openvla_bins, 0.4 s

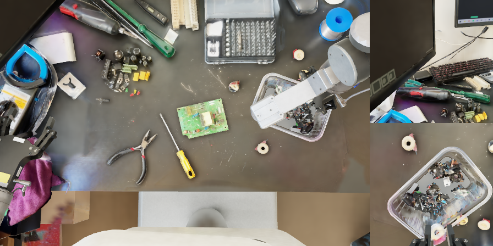R 245 -52 754, 6 14 99, -41 -90 16, 21. L -292 -6 727, 26 -88 38, 96 25 -8, 70. Camera 855, -6 -15 -99

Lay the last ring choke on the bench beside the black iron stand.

189 133 132 128 128 127 48 128 128 128 128 128 128 255
